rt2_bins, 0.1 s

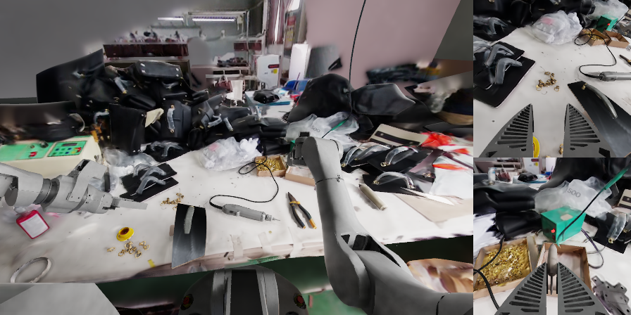R 500 -261 114, 77 -25 -59, -28 -96 4, 17. L 236 365 116, 57 -38 -73, -41 -90 15, 62. Base. Camera -238 23 581, 86 0 -51, 0 -100 -1

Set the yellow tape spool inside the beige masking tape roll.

0 131 123 128 127 131 124 232 123 132 123 131 130 128 119 128 128 128
